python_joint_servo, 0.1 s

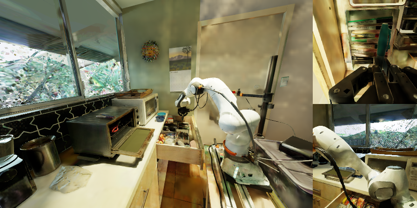R joints -46 40 -14 -92 6 144 24, 384 -640 -17, 2 -22 -97, 99 10 -1, 14. Camera 239 658 480, 36 -91 -23, -93 -36 -5
arm.servo_j([-0.796, 0.704, -0.246, -1.609, 0.098, 2.505, 0.420])
arm.gripper.move(0.014)

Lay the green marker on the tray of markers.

arm.servo_j([-0.845, 0.849, -0.224, -1.491, 0.113, 2.561, 0.390])
arm.gripper.move(0.000)
